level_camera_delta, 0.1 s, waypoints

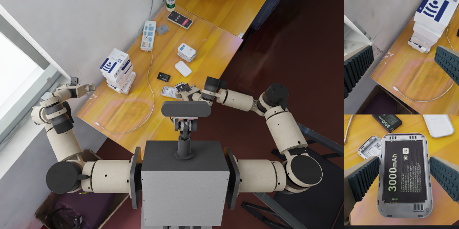R 71 1134 499, -28 80 53, 89 1 46, 63. L -398 924 428, -1 82 57, 100 -1 3, 76. Camera 1215, 1 95 30, 100 -1 0

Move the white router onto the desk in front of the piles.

R505504497500508500489
